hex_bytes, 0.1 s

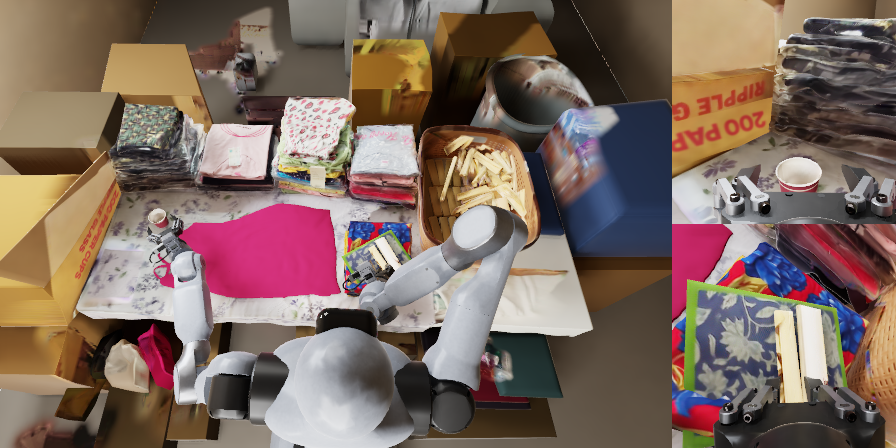R 179 1164 512, 20 73 65, 80 -51 32, 26. L -625 1208 709, -59 30 75, 79 0 62, 84. Camera 1323, 1 86 50, 100 -2 0

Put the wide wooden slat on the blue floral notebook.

7F07F880480A7F580DB51800800800800800800114
